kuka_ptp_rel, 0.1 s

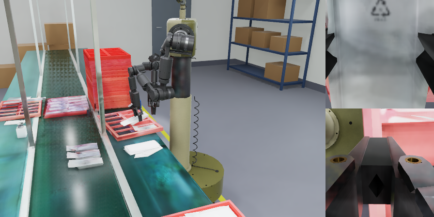R joints -61 100 19 -81 29 83 -49, 253 50 94, 0 29 -96, 84 53 15, 0. L joints -97 -95 144 -103 -12 110 -93, 342 176 94, -10 -8 -99, 57 -82 1, 59. Torso joints 264. Base. Camera -22 2013 849, 10 -93 -34, -99 -10 0

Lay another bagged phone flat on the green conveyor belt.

L: PTP_REL {A1 0.10, A2 3.20, A3 -2.70, A4 -1.98, A5 -1.86, A6 0.03, A7 2.25}
L: GRIP(48.8)
